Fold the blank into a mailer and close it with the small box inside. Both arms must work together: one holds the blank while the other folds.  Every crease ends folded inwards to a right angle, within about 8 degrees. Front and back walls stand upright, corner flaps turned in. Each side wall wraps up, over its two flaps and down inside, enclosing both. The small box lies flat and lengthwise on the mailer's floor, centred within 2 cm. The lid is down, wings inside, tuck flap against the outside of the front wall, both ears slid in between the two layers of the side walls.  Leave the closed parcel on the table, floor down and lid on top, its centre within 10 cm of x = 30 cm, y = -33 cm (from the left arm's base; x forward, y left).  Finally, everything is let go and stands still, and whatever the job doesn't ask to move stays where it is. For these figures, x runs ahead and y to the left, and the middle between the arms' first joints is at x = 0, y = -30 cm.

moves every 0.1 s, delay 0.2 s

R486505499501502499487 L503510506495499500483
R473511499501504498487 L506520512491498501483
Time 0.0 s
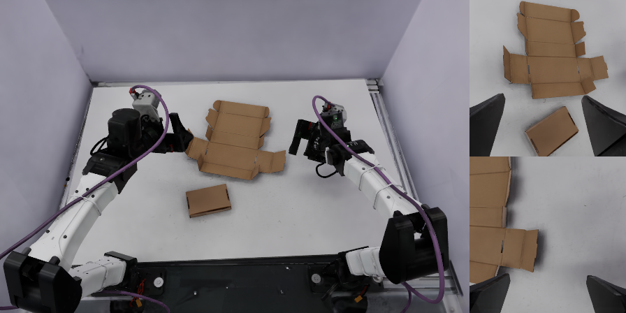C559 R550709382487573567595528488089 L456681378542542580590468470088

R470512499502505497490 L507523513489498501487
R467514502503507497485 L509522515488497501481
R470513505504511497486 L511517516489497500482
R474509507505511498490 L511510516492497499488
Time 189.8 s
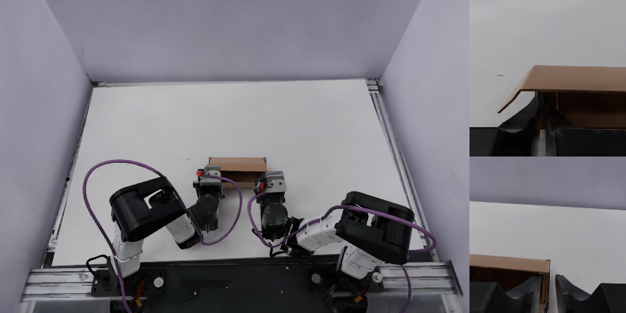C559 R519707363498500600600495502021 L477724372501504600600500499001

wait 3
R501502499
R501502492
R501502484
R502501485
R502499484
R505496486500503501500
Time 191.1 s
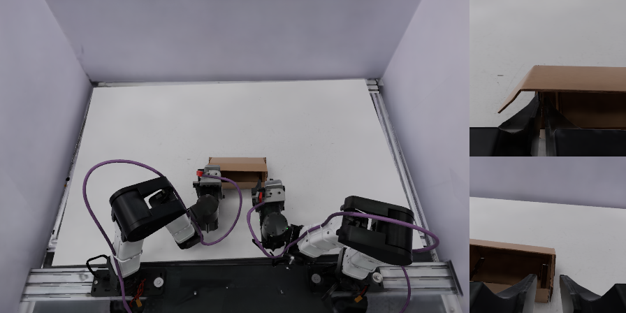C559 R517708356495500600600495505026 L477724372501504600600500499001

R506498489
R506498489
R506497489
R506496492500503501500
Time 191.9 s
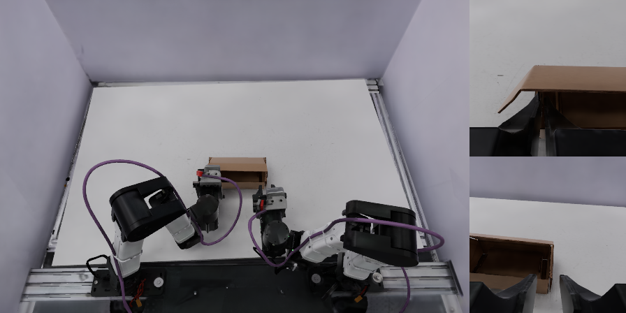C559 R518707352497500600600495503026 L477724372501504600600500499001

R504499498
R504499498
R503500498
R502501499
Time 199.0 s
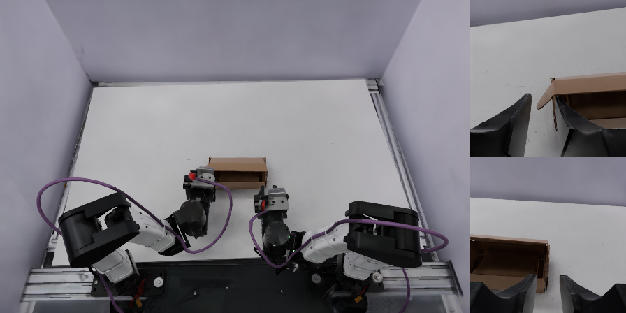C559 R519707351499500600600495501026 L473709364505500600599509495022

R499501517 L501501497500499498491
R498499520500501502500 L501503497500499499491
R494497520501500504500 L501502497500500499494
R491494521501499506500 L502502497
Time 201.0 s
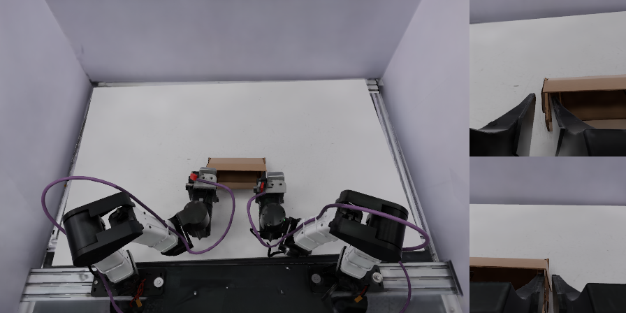C559 R519708363502500600600499498008 L474708364505500600600506495022

hold
hold
R500499500500500500492
R500499500500500500492
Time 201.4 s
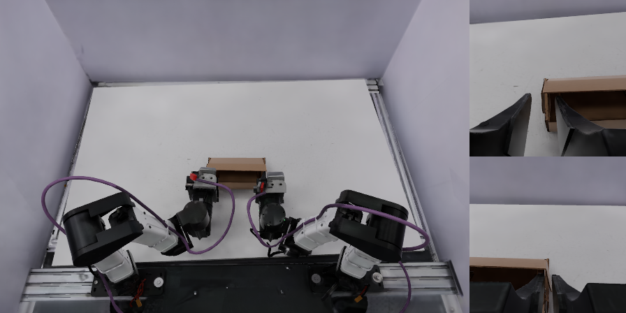C559 R519708363502500600600499498008 L474708364505499600600505495027

hold
hold
hold
hold
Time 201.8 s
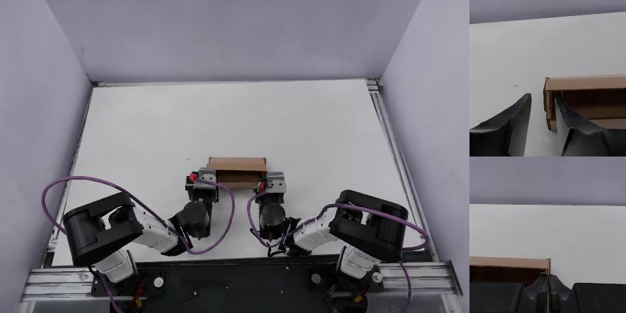C559 R519708363502500600600499498000 L474708363505499600600505495027

L500500493
L500500485
R500500500500500500514 L499500478
R500500500500500500513 L499497474
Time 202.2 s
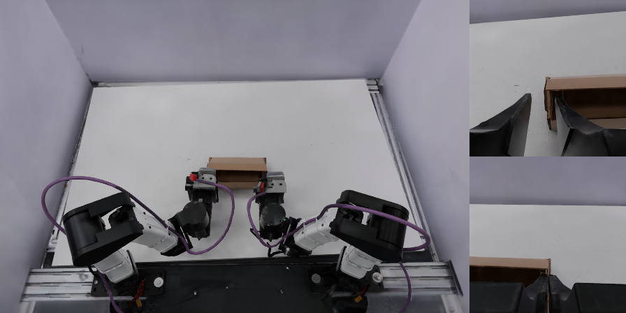C559 R519708363502500600600499498000 L474709363505500600600506495027

R500500500500500500525 L497493475501498498500
R500501500500500500515 L496492476501497498500
R501501500500500500510 L495493484501497498500
L495495491501497499500
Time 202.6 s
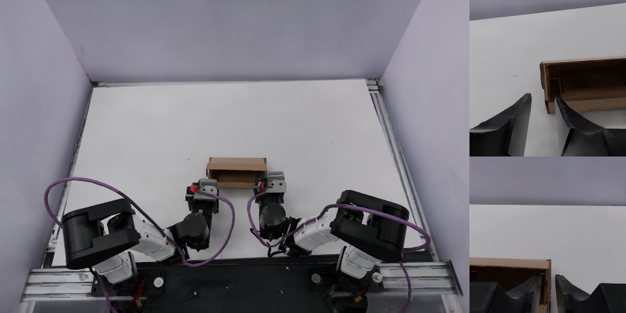C559 R519708363502500600600499498021 L475710355507500600599507493027

R500501492 L494496497501497499500
R500501485 L497496498
R501501479 L498497498
R502501477 L499498498
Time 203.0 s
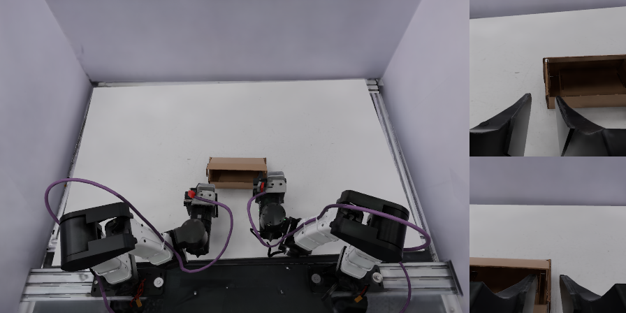C559 R518708363501500600600499499026 L474709353505499600600505495027

R506504480 L499499498
R509507486499502498500 L500499499
R510508488499502497500
R509507488499502497500
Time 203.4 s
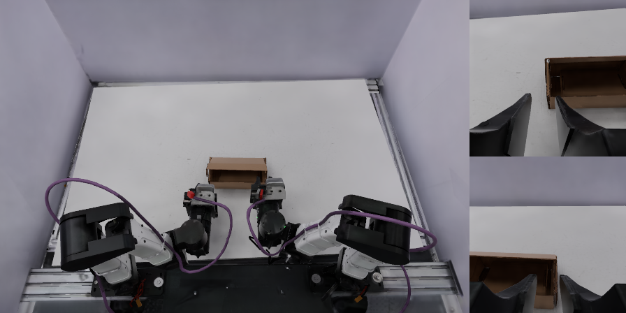C559 R516706358500499600600501500026 L474709352505499600600505496027

R508507486499501497500
R507508485499501497500
R508509486499501496500
R508509489499501496500
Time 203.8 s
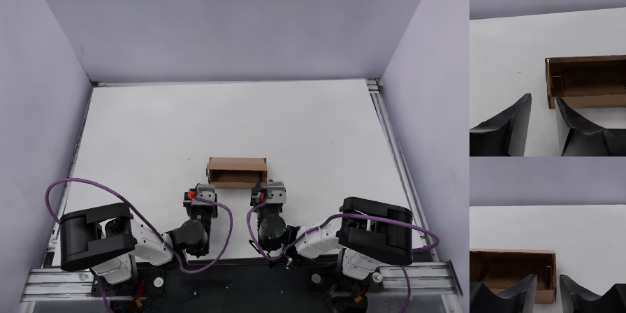C559 R517706355501499600600502499026 L474709352504499600600506496027

R508508492499501496500
R508508495499501497500
R508507495499500497500
R507508495499500497500
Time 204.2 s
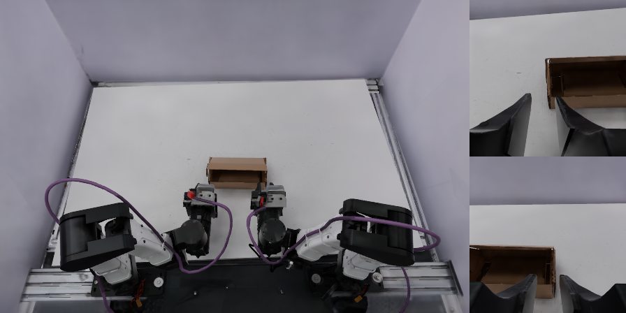C559 R517706353501499600600502499026 L474708352504499600600505496027

R507508495499500496500
R505508496499500496500
R503506498500500497500
R502504499
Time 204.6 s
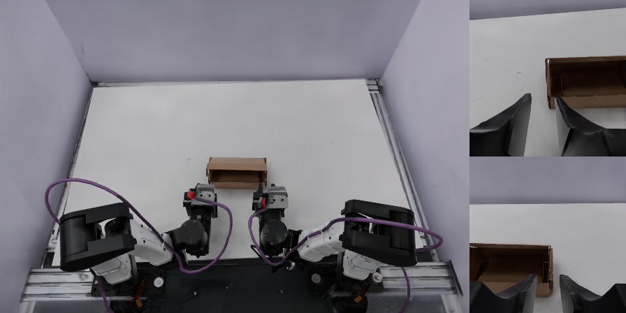C559 R518706352501499600600501499026 L474708352504499600600505496027

R501503500
hold
hold
hold
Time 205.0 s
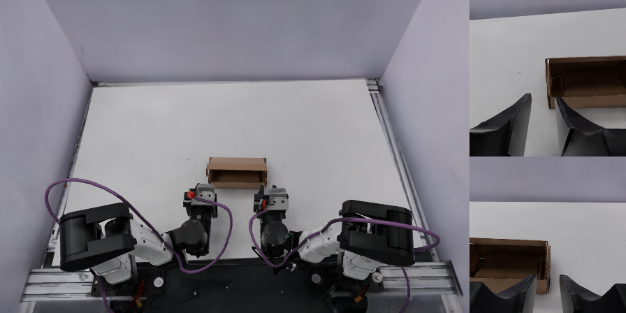C559 R519708352501500600600499499026 L474708352504499600600505496027

hold
hold
hold
hold
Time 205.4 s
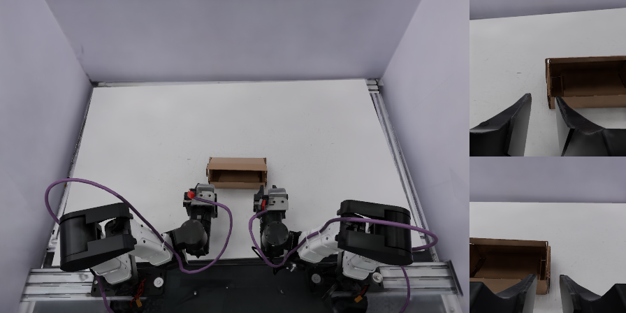C559 R519708352501499600600499499026 L474708352504499600600505496027

R499501506 L500490500493500497495
R500501512 L501479500486500494494
R500501518499500499500 L501469501480500491490
R499500522 L500476500474501493494
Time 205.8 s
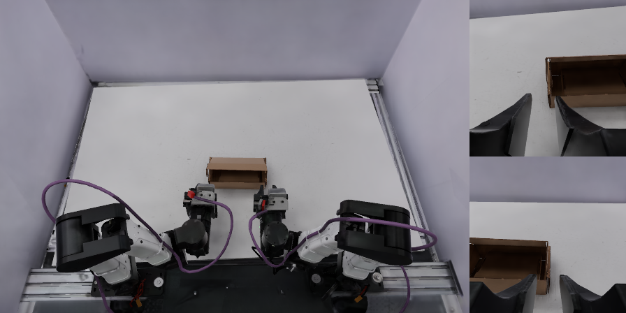C559 R519708352502499600600499498026 L474706352504501600600503496024

R496499523500498499494 L498494502469503500491
R493498523500497501494 L496498503465503501495
R490497523500497502493 L496498510463504497494
R489494524501497503500 L498501515463505495500
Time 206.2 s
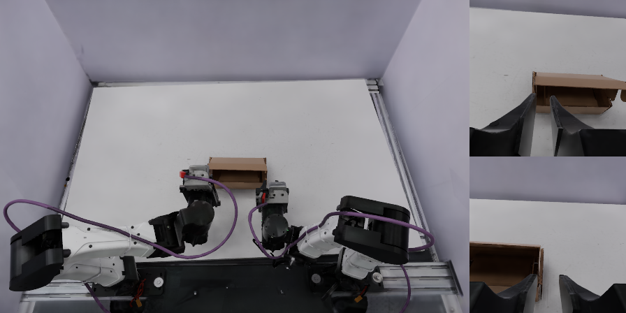C559 R521710357504500600600494497023 L477694353507512599599489494013

R489493518501497503500 L501512519464507495500
R490494512501497503500 L509526518465510497500
R490492507501497503490 L516529520466511497500
R491492506501498504490 L520521522468511493500
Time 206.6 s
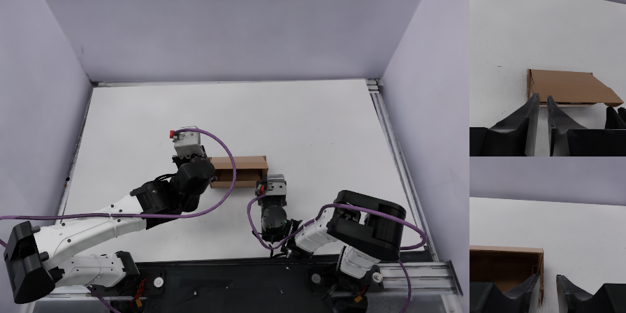C559 R521711362503501600600493498019 L476686362511537592597478498008

R493492506501499504494 L522516524471511490492
R493492506501499504500 L523516525472511489492
R495493505501500503492 L523525524474512489500
R497495503501500502492 L523532524475513489500
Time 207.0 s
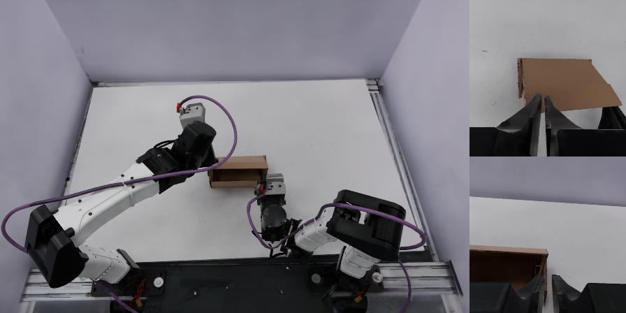C559 R520710363501501600600494499008 L480691372520561577596472498001

R499497501 L522536523476513488500
L523535524478513488500
L519522516485510491500
R500499500500500501513 L518521516486510491500
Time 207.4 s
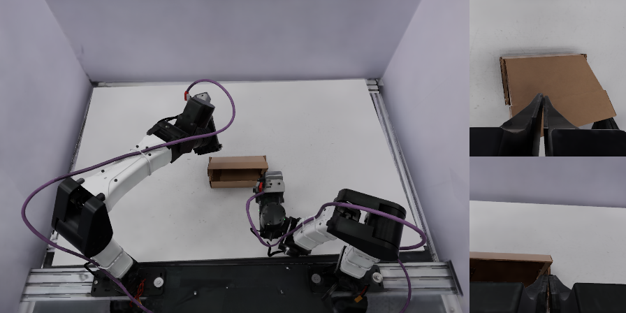C559 R519709364500500600600495500000 L484700381531575558592462499000

R500499500500500501513 L517519517487510491500
R500499500500500501512 L515515518490509491500
R500499500500500501515 L508514512492506495500
R500499500500500501514 L503508502495505497500
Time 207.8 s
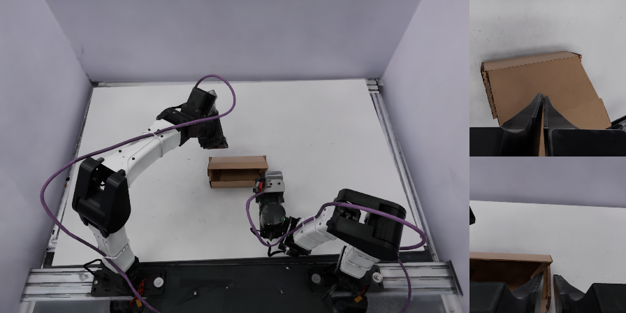C559 R519709364500500600600495500012 L489707387542579544589454499000

R500499500500500501510 L504499502499504498500
L504498503500503498500
L502499503
L502500503
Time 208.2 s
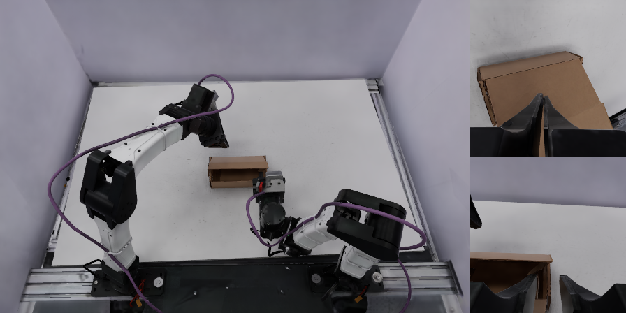C559 R519709364500500600600495500026 L489710389544581539588452499000

L502501503
L501503502
R500500493 L500504501
R500500485 L500502501
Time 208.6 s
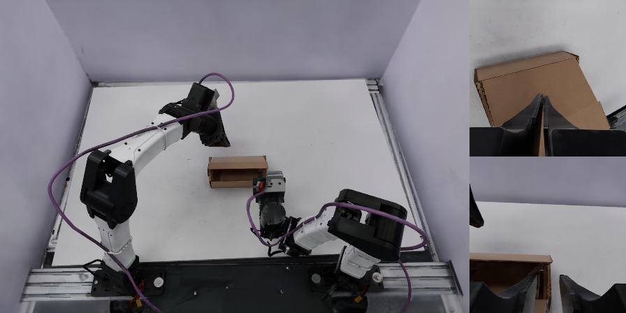C559 R519709364500500600600496500026 L490709389546580538587451498000

R500500479
R501502477
R506505479
R510508485499503497500
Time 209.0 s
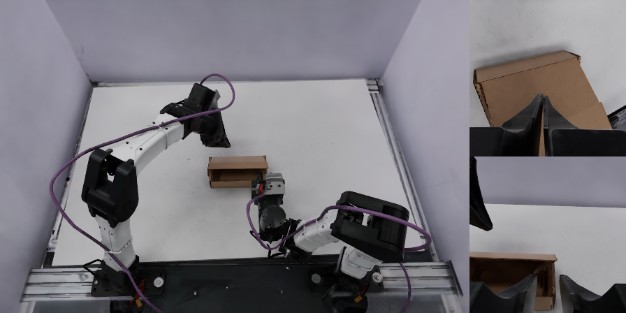C559 R517707361498499600600498502026 L490710389546580537587451497000

R511509487499503496500
R510509487499502496500
R509509486499502496500
R509508485499501497500
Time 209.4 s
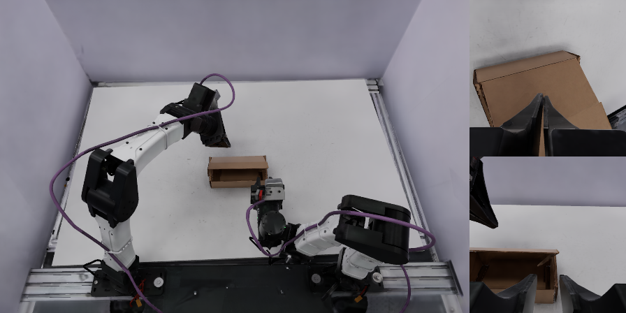C559 R516706357499499600600499501026 L490710389546580537587451497000

R509507485499502497500
R510507488499502497500
R509508491499502496500
R510510494499502496500
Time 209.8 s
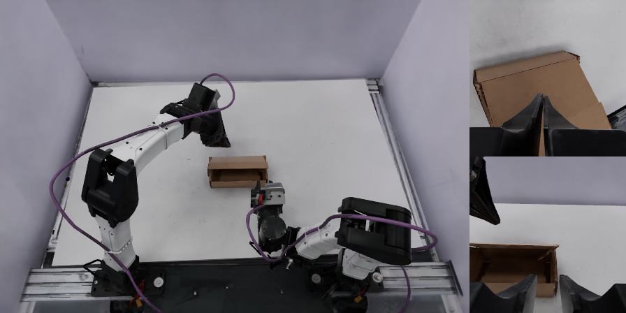C559 R516706355499499600600499501026 L490710389546580538587451497000

R509510495499501495500
R508510495499501495500
R508510495499501496500
R507508495499501496500
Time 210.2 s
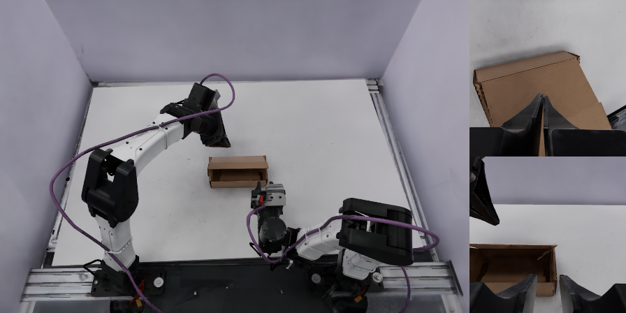C559 R517706354500499600600500500026 L490710389546580538587451497000

R504505497
R501503499
R500502500
hold
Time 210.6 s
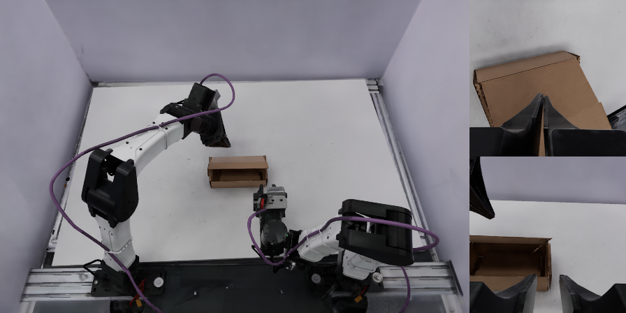C559 R519708353501500600600497499026 L490710389546580538587451497000

hold
hold
hold
hold
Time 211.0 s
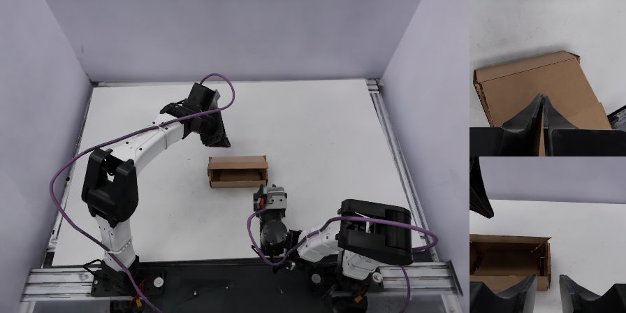C559 R519708353501500600600497499026 L490710389546580538587451497000

hold
R497500506500498500510
R493499512500497501510
R490499518500496501517
R488498522500496502511
R487496517501496502508
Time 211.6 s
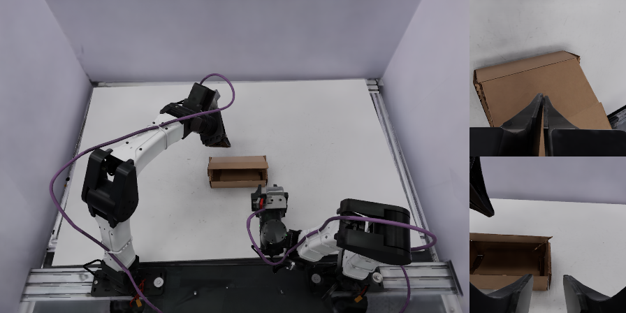C559 R519709354500500600600495500036 L490710389546580538587451497000

R486493511501496503500
R488493510501497503500
R490491513501498504500
R492491517501499504500
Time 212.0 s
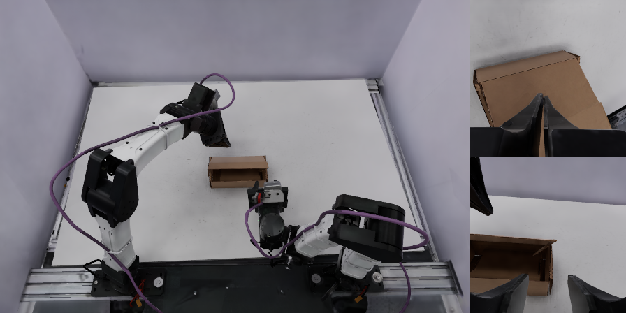C559 R518711357498501600600493502045 L490710389546580538587451497000

R492492518501499504500
R492493518501498503500
R492494518501498503500
R492493518501498503500
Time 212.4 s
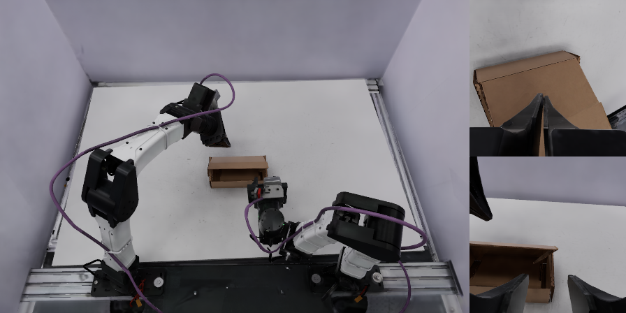C559 R517710361498501600600495502045 L490710389546580538587451497000

R491492519501498503500
R491491514501498504500
R491492510501498503500
R496493507501498503500
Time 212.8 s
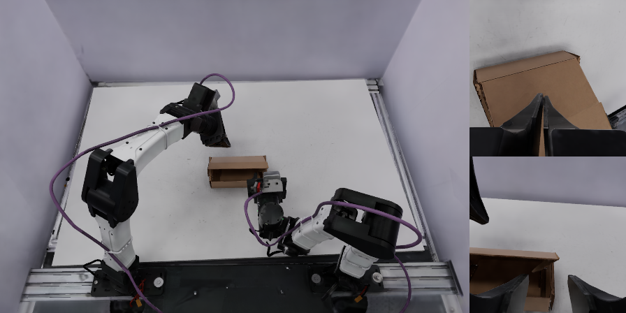C559 R517710364498501600600495502045 L490710389546580538587451497000

R500493506501499503500
R504493506501499503500
R507493505501499503500
R506493504501499503500
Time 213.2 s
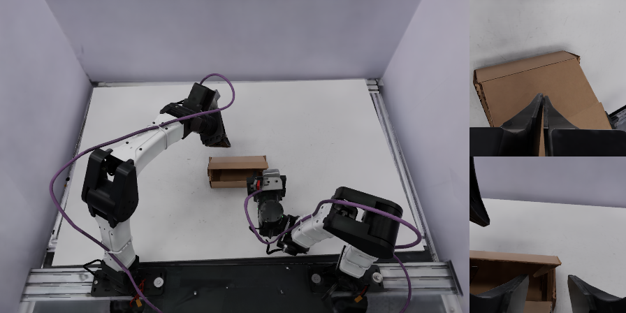C559 R517710365497501600600495503045 L490710389546580538587451497000

R505493503501499503500
R504495502501499503500
R505497500
R507498499501500503500
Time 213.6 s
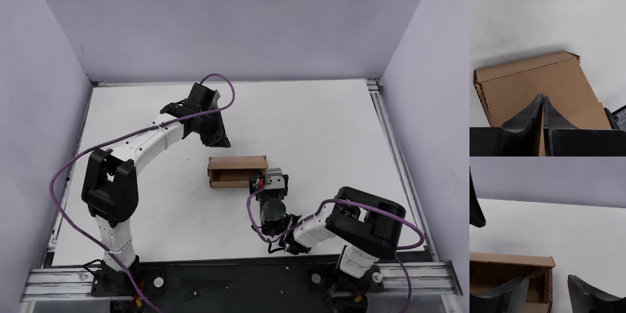C559 R518710366497501600600495503045 L490710389546580538587451497000

R508497499502500504500
R508495500502500505500
R508495500502500505500
R505493501502500505500
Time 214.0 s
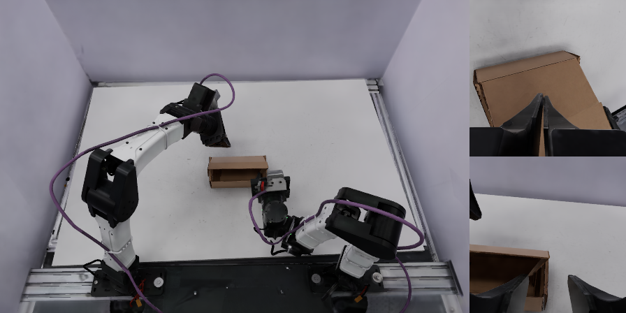C559 R520712365497502600600493503045 L490710389546580538587451497000

R503491502502500505500
R502490503503500505500
R501490503503500505500
R501490503502500505500
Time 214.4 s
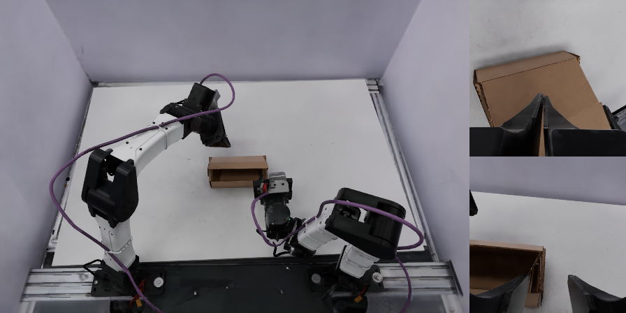C559 R521713364497503600600492503045 L490710389546580538587451497000

R501492503502500504500
R501493502501500503500
R500495501
R500497501
